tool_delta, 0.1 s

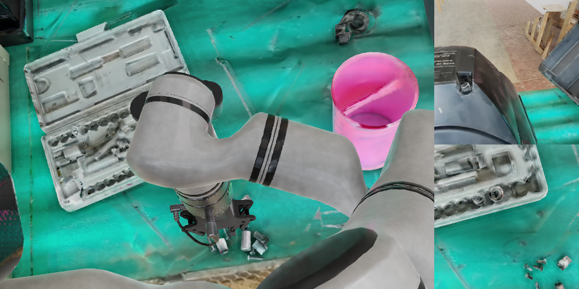R -97 809 228, 0 100 0, 99 0 13, 15. L -475 482 507, 4 57 82, 100 0 -6, 62. Camera 850, -12 91 39, 99 13 0

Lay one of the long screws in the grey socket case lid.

R506500502500500500500
